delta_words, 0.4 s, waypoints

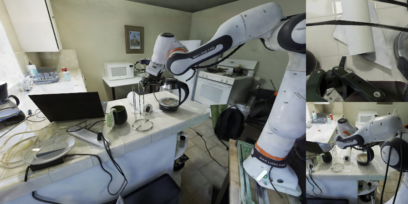R -11 265 753, -21 91 35, 92 6 39, 88. Camera 771, 1 42 91, 100 -1 0

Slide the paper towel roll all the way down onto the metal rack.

R left 33 down 113 away 32 tipaway 10 ccw 10 tipleft 5 close 1
